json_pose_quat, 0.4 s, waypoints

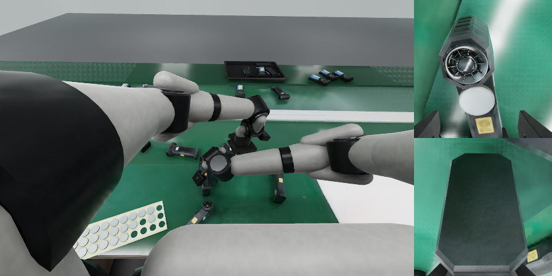R 442 -19 74, 23 -36 -91, 84 54 0, 28. L 473 -74 121, 1 0 -100, -93 -36 -1, 49. Base. Camera 67 62 649, 69 -1 -72, -1 -100 1
{"right": {"position": [0.442, -0.019, 0.074], "rotation": [0.190, 0.470, 0.855, -0.105], "gripper": 0.028}, "left": {"position": [0.473, -0.074, 0.121], "rotation": [0.000, -0.824, 0.567, -0.005], "gripper": 0.049}, "base": [0.000, 0.000, 0.000]}

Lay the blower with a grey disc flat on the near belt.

{"right": {"rotation": [0.191, 0.470, 0.855, -0.104], "gripper": 0.000}, "left": {"position": [0.488, -0.059, 0.121], "rotation": [0.000, -0.825, 0.565, 0.002], "gripper": 0.043}, "base": [0.000, 0.000, -0.001]}
